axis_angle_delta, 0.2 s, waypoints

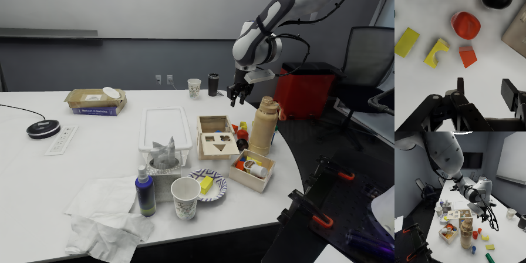R 625 -246 174, 6 -1 -100, 25 97 0, 50. Camera 160 535 605, 56 -62 -56, -72 -69 4

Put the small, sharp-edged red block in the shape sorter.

position: 0.2 -0.9 -6.9; rotation: 0.01 0.18 0.98 15.8; gripper: 5.1
